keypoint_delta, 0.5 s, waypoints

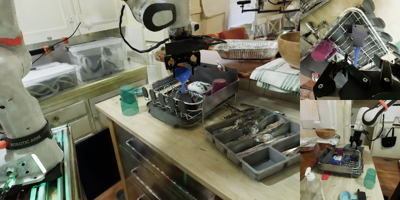R 112 285 816, 7 97 22, -100 5 7, 70. Camera 486, -5 43 90, 99 10 0

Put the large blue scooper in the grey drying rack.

R498499499492501502501498503
